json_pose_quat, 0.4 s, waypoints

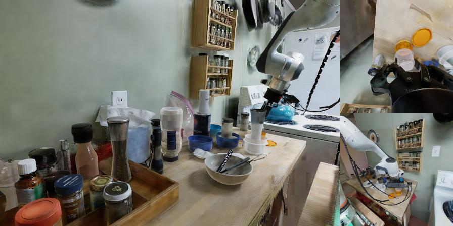R 416 -270 96, 35 12 -93, -37 93 -2, 54. Camera 94 733 317, 68 -71 -19, -72 -69 1
{"arm": {"position": [0.416, -0.270, 0.096], "rotation": [0.185, -0.185, 0.965, 0.028], "gripper": 0.054}}

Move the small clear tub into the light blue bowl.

{"arm": {"position": [0.560, -0.197, 0.160], "rotation": [0.181, -0.170, 0.968, 0.030], "gripper": 0.015}}
